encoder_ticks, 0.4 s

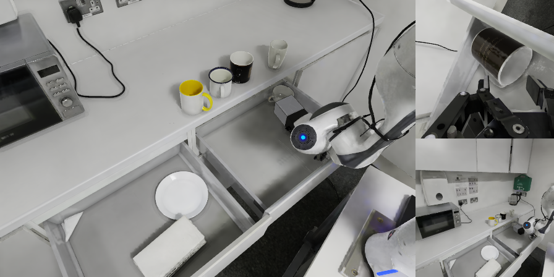R joints -16 12 -2 -152 -82 134 43, 323 -240 -80, -13 -71 -69, -32 69 -65, 53. Camera 277 491 710, 39 -46 -80, -76 -65 0
1871,2182,2024,313,1111,3576,2536,53

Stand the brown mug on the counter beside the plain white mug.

1873,2188,2033,333,1121,3562,2518,53
